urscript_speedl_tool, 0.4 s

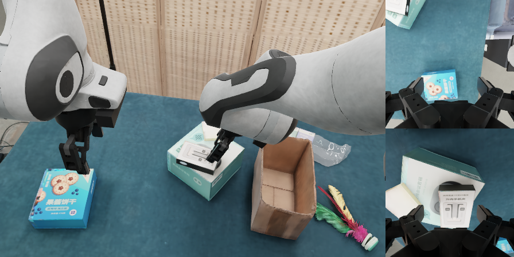R 81 645 544, -32 94 12, -36 0 -93, 85. L -186 487 393, 0 100 3, -9 3 -100, 85. Camera 803, 2 73 69, 100 -3 0

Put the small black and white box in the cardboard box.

speedl(in_tool([0.001, 0.009, 0.018, 0.00, 0.00, 0.00]), a=5) # right
rq_move(0) # right
speedl(in_tool([0.000, 0.000, 0.000, 0.00, 0.00, 0.00]), a=5) # left
rq_move(0) # left
